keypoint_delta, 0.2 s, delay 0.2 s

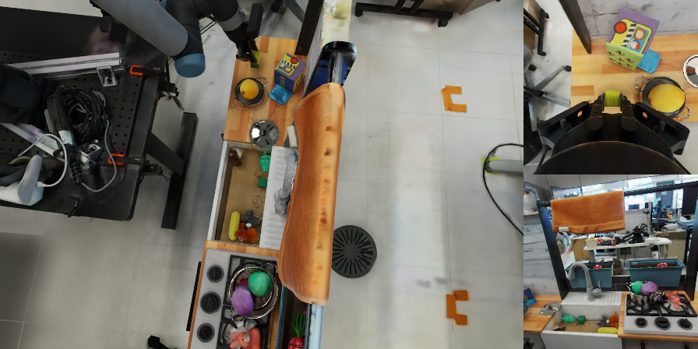R -28 862 585, 35 94 -6, -18 1 -98, 27. Camera 922, 0 98 21, 100 0 0

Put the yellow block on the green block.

R500501502498499473507499525
